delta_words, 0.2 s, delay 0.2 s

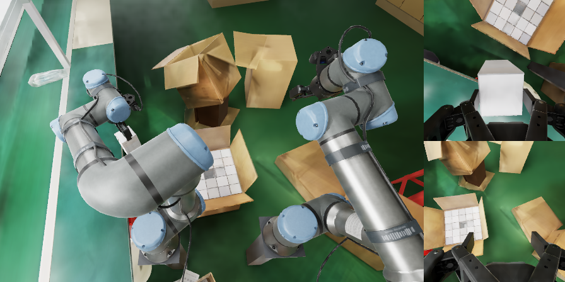R 334 564 567, -1 88 47, 100 -1 5, 88. L -384 793 577, 0 100 0, 66 0 -75, 69. Camera 1725, 0 83 56, 100 0 0

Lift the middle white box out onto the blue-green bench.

L left 67 up 43 near 17 ccw 6 close 1
